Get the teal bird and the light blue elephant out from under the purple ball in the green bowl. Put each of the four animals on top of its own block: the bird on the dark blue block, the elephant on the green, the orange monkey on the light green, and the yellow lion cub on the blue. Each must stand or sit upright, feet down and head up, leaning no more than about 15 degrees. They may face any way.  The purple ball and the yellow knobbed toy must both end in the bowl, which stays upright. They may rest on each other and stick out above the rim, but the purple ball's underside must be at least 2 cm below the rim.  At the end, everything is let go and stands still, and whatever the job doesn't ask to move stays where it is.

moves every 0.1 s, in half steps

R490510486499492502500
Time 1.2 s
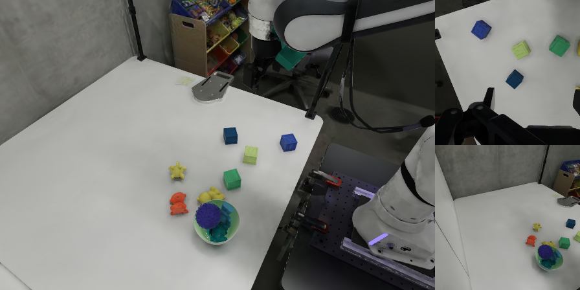C549 R533608396512596524431525432088e628524321

R480518472501484503500
R468540458501480503500
R460556448499478504500
R460566445499480504500
R457572445498482503500
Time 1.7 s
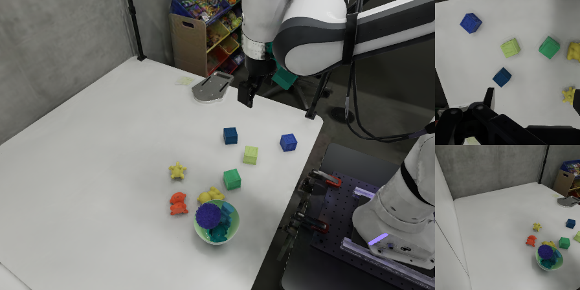C549 R528616389508596525439525425088e627524322

R457574445498484503500
R455574444498488503500
R455574444499490504500
R454574443498490506500
R455574444499490504500
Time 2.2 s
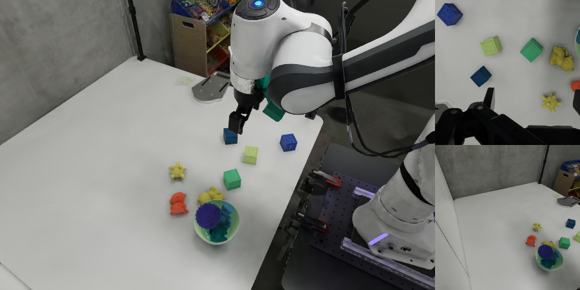C549 R520629379505597525446524419088e622523324

R457574445499490504500
R456574447499490504500
R455572449502490504500
R454574450502490504500
R455574449502490504500
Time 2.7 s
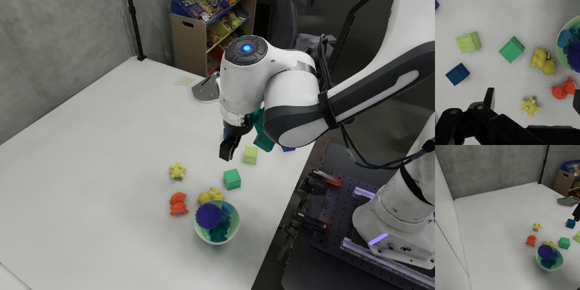C549 R513643369501597525452523415088e613523328

R455574449501490503500
R455574449501490503500
R453574448499490504500
R450574448499490504500
R449574447499490504500
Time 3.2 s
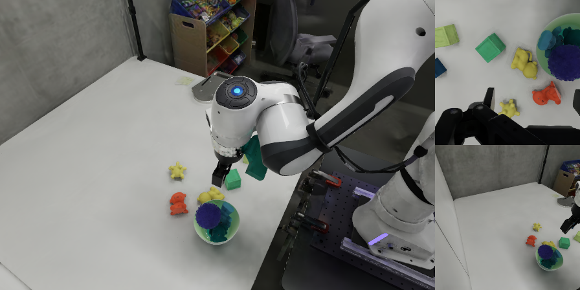C549 R507657359498597525459522411088e602524333

R444574447501490503500
R442572445501490503500
R440574446499492504500
R440574449498492503500
R444570454498494503500
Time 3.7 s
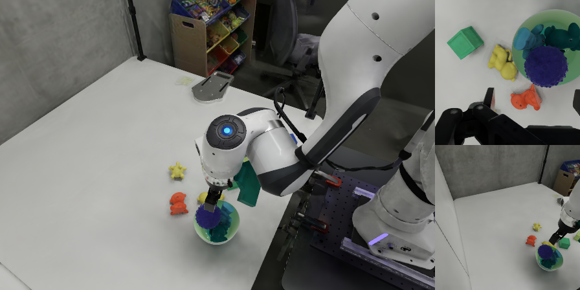C549 R500670349496597525466522409088e589529338

R452556464
R461550479501498503500
R468546491
R474542500
R477536502
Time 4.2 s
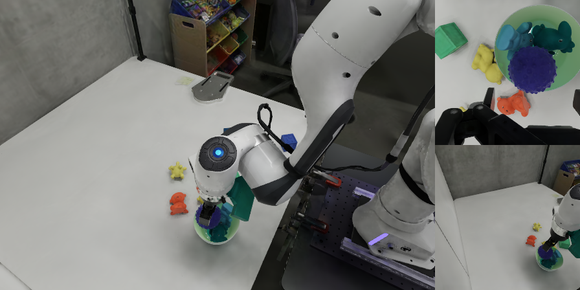C549 R496680345495597524468522408088e579534342

R479530503
R479524503
R480520501
R480520501499500504500
R481520500
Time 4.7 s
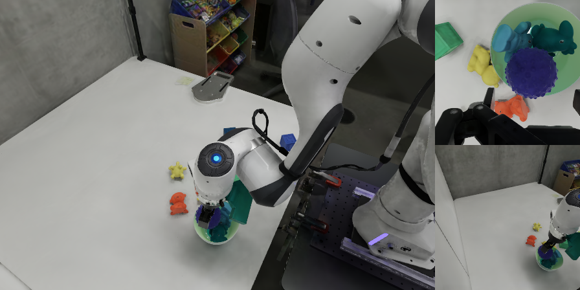C549 R496684345495597524468521408088e575536343

R483516501
R483512501
R483506501
R483502501
R484500502
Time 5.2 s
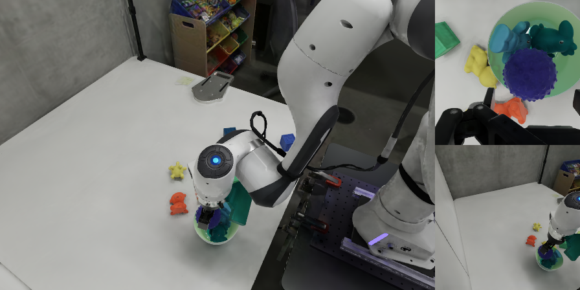C549 R495686345495597523469521407088e574537344

R484498502
R489500502
R493500500
hold
hold
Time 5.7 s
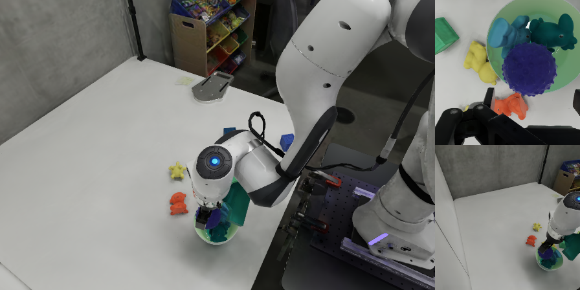C549 R493686346494597524468521408088e573538343

hold
hold
R499522504
R496542507
R493562510
R491576511
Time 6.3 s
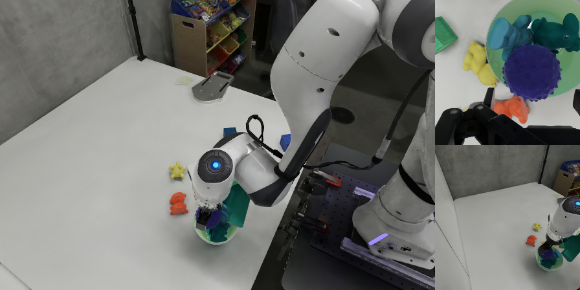C549 R493691347493597525468521408088e570540344

R491580511
R491576511
R491566511
R490552508
R491540506
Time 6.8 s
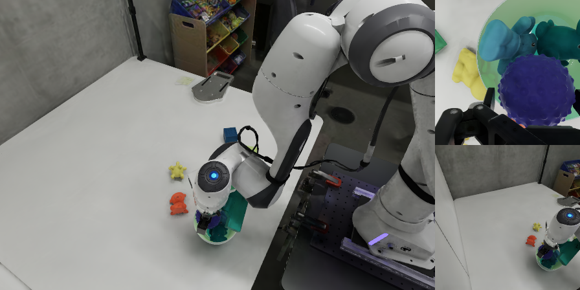C549 R493704349494597524468521408088e561548347

R491532506
R494524506
R495520504
R495520504
R495518504
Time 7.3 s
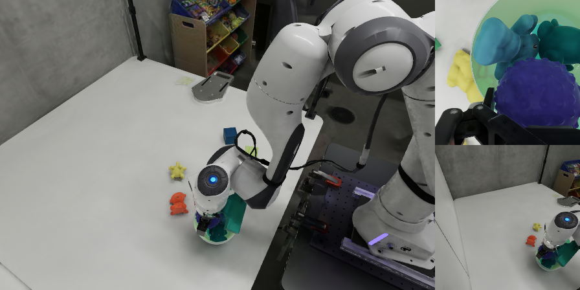C549 R492709350494597524468521408088e558552347

R496516502
R499510502
R503504499
hold
hold
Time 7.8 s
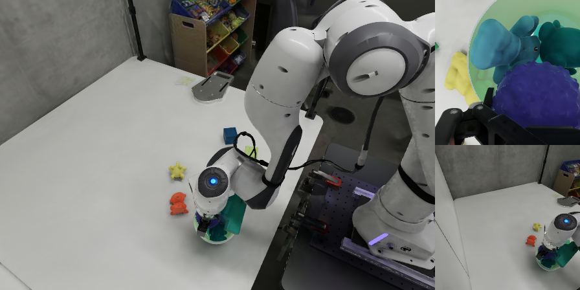C549 R493710351494597524468521408088e557553347

hold
hold
R500498500500500500460
R500498500500500500460
R500498500500500500460
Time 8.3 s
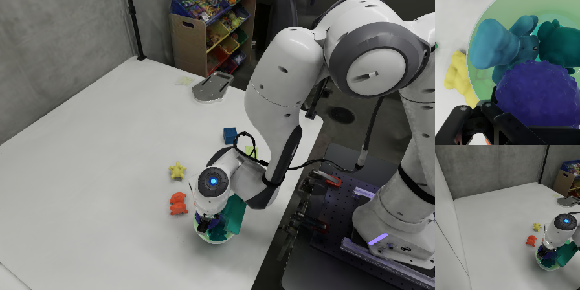C549 R492710350494597524468521408076e557553347

R503498499500500500460
R503498499500500500460
R503498499500500500460
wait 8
R509474497
R518452495
R520420487
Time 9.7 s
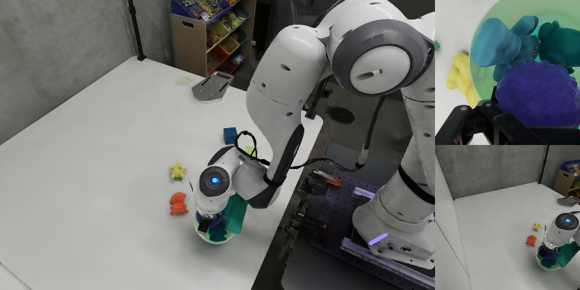C549 R493708350493597524468521408076e559551346

R522394481497500498490
R516410453493498496490
R513438437491494492490
R511468421489492491490
R511490440490494489490
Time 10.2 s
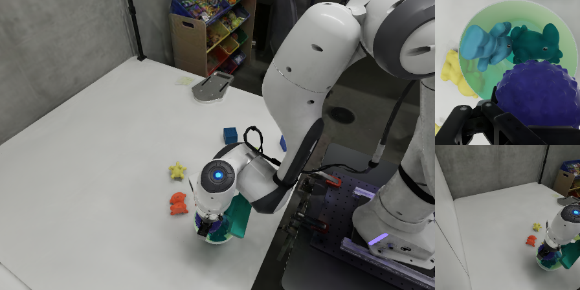C549 R494697339492598519468515407076e566543344

R506498437490494489490
R501500433489494491490
R495500420488492490490
R495502435489494491490
R495510432488494490490
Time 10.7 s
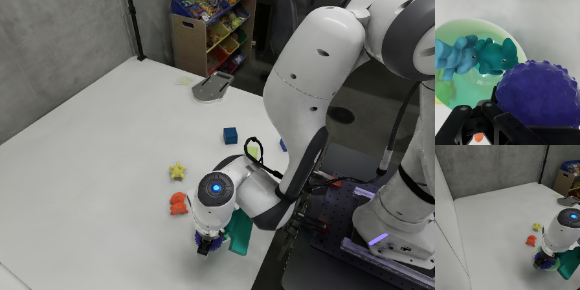C549 R494696325494599513470510405076e565543342

R491516427488494490490
R487520415485492490490
R483518431489494491490
R481536435489494491490
R481550437489494491490
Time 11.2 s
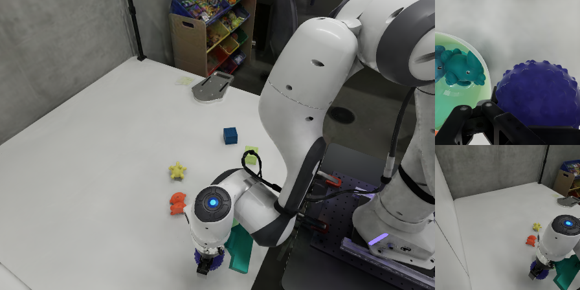C549 R494699313496600506473505404076e562546341

R482562436489494491490
R481558442488496492490
R479558455492498495490
R476554470492500497490
R476550482494500498490
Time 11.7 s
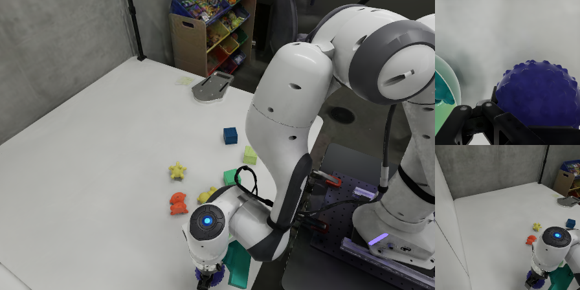C549 R495708305500600502475502403076e556553340

R475544486
R476538489
R476532489
R476528489
R478528490
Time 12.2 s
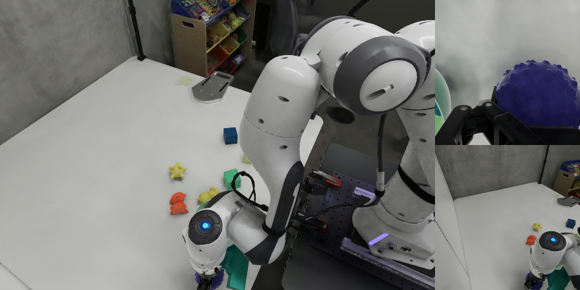C549 R495713304500600501476501403076e552557340

R478528490
R479526491
R479520491
R479514491
R478510493
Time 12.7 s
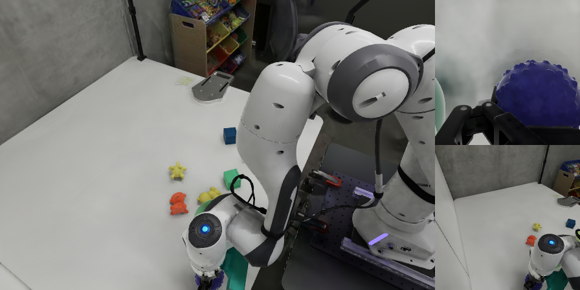C549 R494716304500600501476501403076e551560339

R480508494
R483506496
R491506496
R495504497
hold
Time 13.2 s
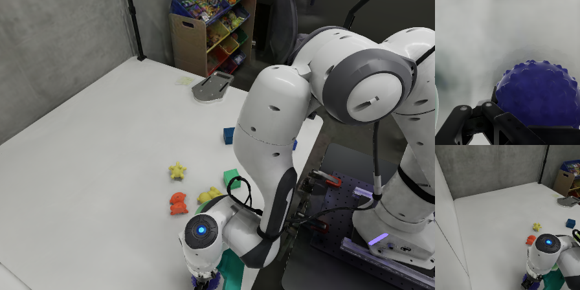C549 R492717303500600501475500403076e550561339

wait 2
R502496501
R502496501
R502496501
R502496501
R502496501
R502496501
R502496501
R502496501
R502496501
R502498501
R503498502
R503498502
R503498502
R503498502
R503498502
R502504501
R499510502
R497512501
R497516501
R497522501
R497528501
R497532501
R497532501
R493528500
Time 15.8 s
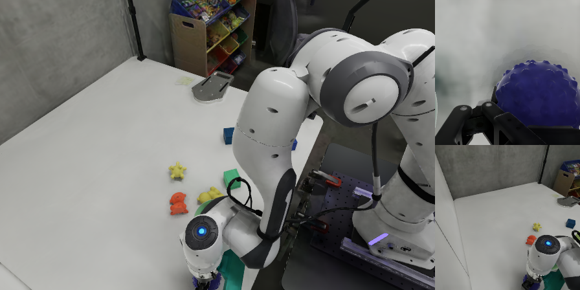C549 R493718303500600501475501403076e549562339

R489524498
R488520497
R488520497
R488520497
R491518496
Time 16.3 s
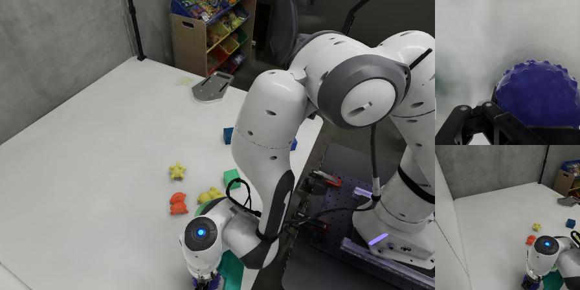C549 R492720304500600501475501403076e549563339

R493514496
R495508497
R500500500500500500490
hold
R500498500
R502496501
R502494501
R502494501
R502494501500500500514
R502494501500500500512
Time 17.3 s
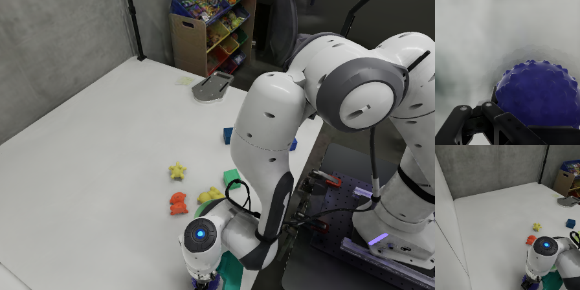C549 R492720303500600501475502403079e548564338

R502494501500500500512
R504496501500500500506
R504496501
R504496501
R503496502
R503496502
R503496502
R503496502
R503496502
R504468501
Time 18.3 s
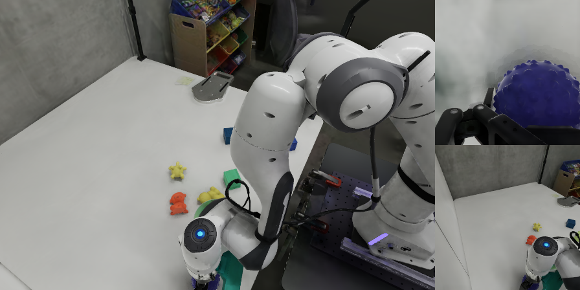C549 R492720303500600502475502403088e549563338

R504442501500504500500
R505414503498516499500
R510396507496530495500
R518408524496542492500
R523426534496548492500
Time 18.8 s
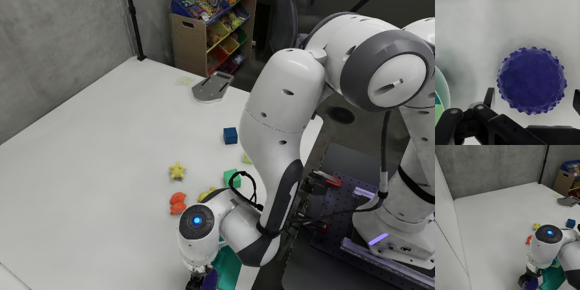C549 R490707304499600499462499408088e554555340

R528450545496552492500
R531466547494556491500
R530474546491556492500
R525474545491556492500
R523472546490556493500
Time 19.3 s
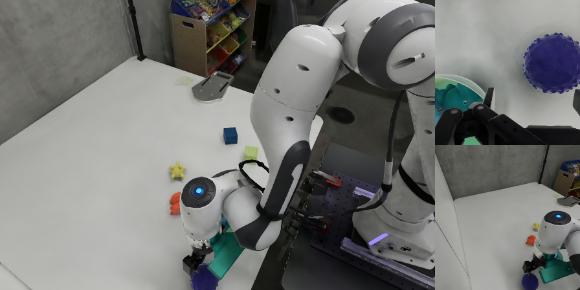C549 R493701314502600496432499426088e560549344

R521470545492556495500
R519468544491556496500
R519466544491556496500
R518466543491556496500
R518468543491556496500
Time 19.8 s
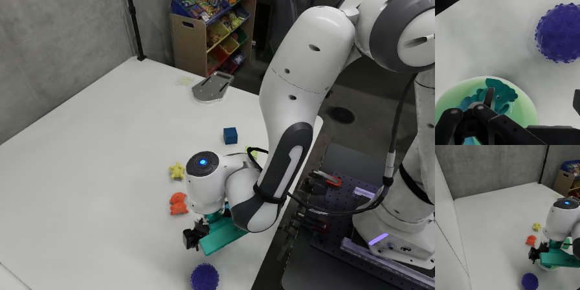C549 R495697324503600492411499455088e566544348

R518468543491556496500
R518468543491556499500
R516468544491556499500
R517468547491558499500
R516466549491556496500
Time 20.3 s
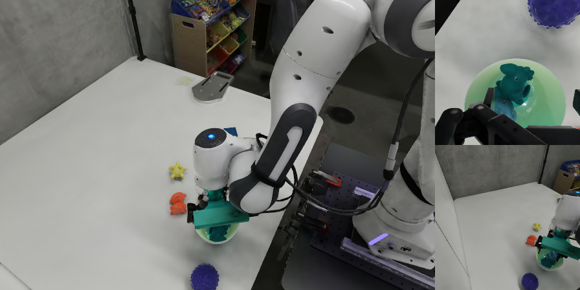C549 R497692335501599487401499490088e571541350

R515468546492554497500
R512474532494540498500
R512494515494526498500
R509510501494516498500
R504522493496512499500
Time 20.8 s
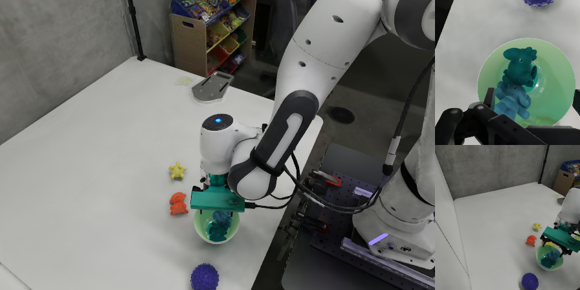C549 R500690341499599485401501510088e575538351

R500526493494510501500
R498530496494508501500
R497532498494506501500
R494532498496506499500
R492530497496506499500
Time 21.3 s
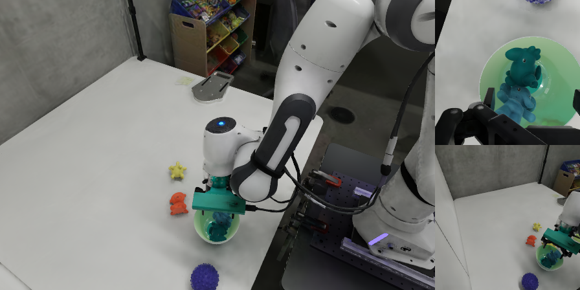C549 R501693342499599485401501514088e573540353

R492526495497506501500
R488520492
R488514492
R488512492
R489510495
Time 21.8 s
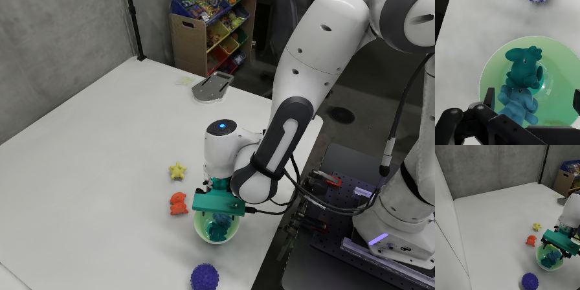C549 R501695342498599484401501516088e572541353

R489510495
R491508496
R491506499
R494502498
hold
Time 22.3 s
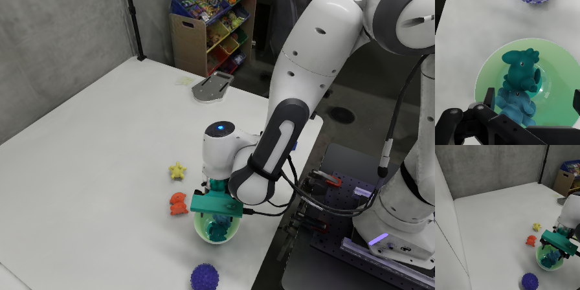C549 R499696341498599484401500516088e571542354

hold
hold
hold
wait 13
R500514500489500502475
R498532499477500502475
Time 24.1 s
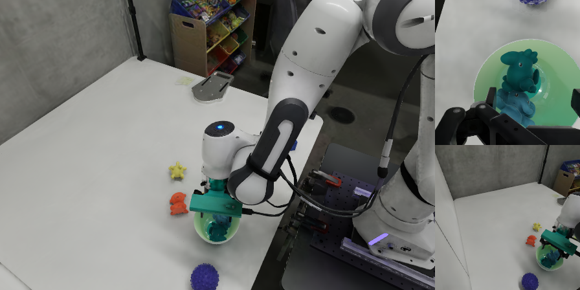C549 R499696341497598482401501517080e570543355

R497550498468498505478
R494566498462496506487
R487576494470498506500
R477574487477498506500
R472568481486498507500
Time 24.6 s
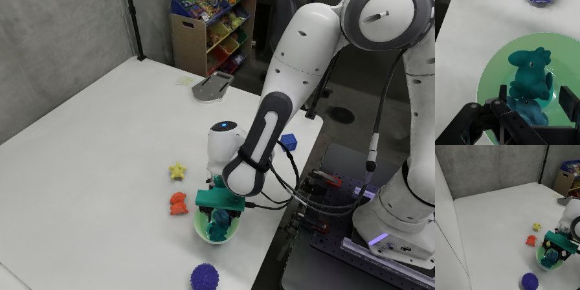C549 R502706342498595468401503517062e569551367

R469550477490498508500
R472542481493498507500
R475536486496498507500
R478534490497498505500
R480534494
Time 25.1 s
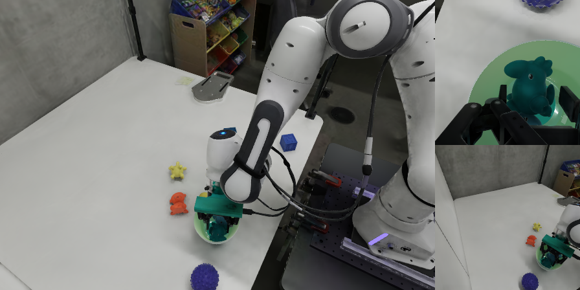C549 R500711339497594465401503517062e565556370

R481534497
R482530498
R488524500
R494520501
R493516503
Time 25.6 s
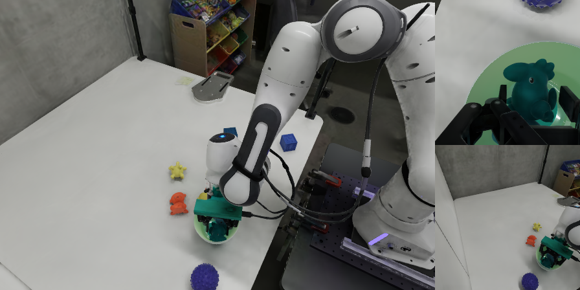C549 R500713338497594465402503517062e564558371

R493516503
R493514503
R493514503
R493514503
R493514503
R494514501
R494510501
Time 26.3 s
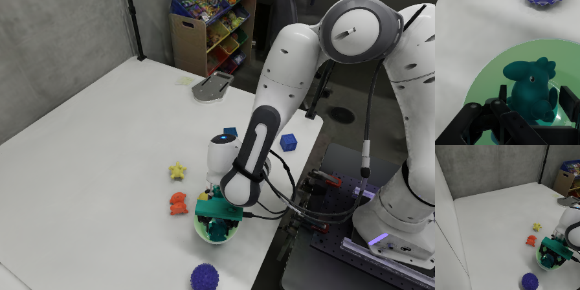C549 R500715338495594465401501516062e563559371

R494506501
R494502501
R496498502
R496498502
R499498502
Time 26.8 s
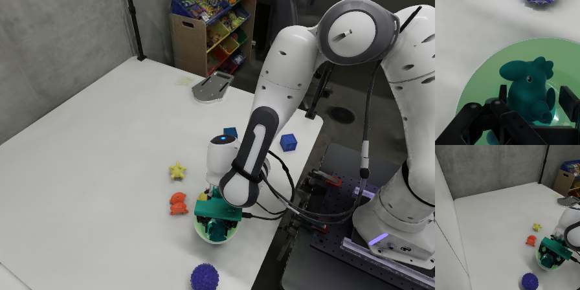C549 R499715338495593465401501516062e563561372

hold
hold
R503498499
R504498498
R504498498
R504498498
R504498498
R504498498
R504498498
R504498498
R504498498
R502498497
R502498497
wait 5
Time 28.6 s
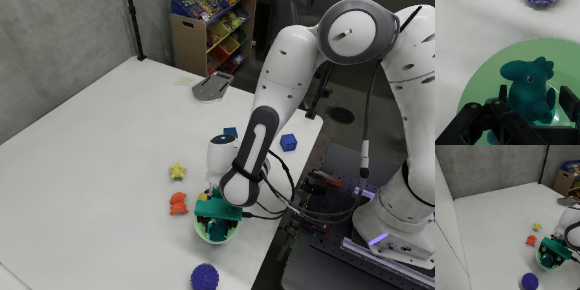C549 R499715338495593464401501516062e563561372

R500498500500500500460
R500500500500500500460
R500500500500500500460
R502500501500500500460
R502500501500500500460
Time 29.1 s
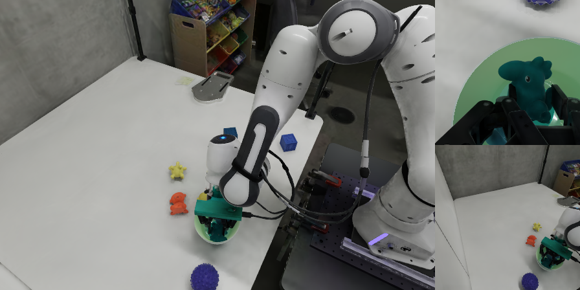C549 R499715338495593464401501516044e563560372

R502500501500500500460
R502500501500500500460
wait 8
R503476502
R508454503
R507420507501496498490
R505394511501494498490
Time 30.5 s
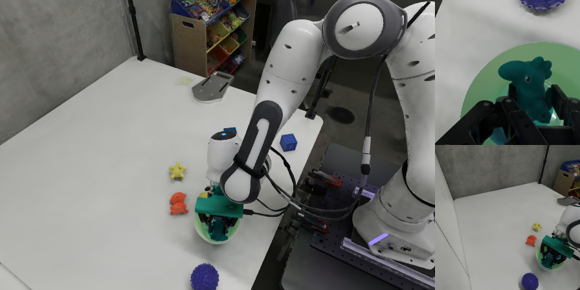C549 R500711338495593463401501515044e566557372

R503374521497482493490
R505366529495474489490
R505392547492462487490
R500422562489456488490
R497456570484452487490
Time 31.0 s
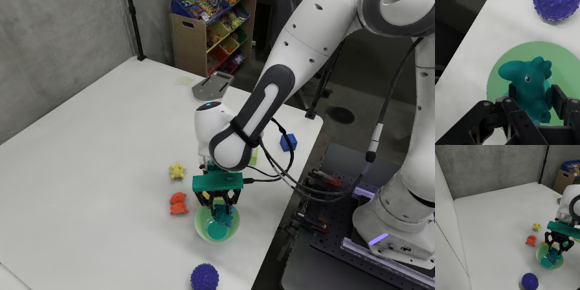C549 R503691345512591460401511497044e576547370

R493480572483450486490
R491498576480450487490
R486510577478450486490
R483516577475450486490
R482518579475450486490
